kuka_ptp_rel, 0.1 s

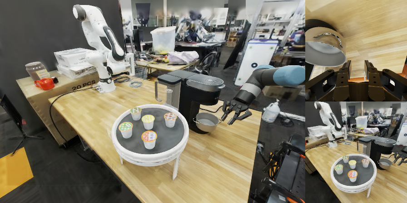R joints -219 -82 132 -117 -54 53, 426 14 127, 12 66 -75, -99 17 -1, 27. Camera 278 600 533, 68 -53 -51, -63 -78 -4

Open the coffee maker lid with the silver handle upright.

PTP_REL {A1 0.20, A2 -1.19, A3 0.76, A4 -2.00, A5 -0.22, A6 -2.91}
GRIP(27.0)
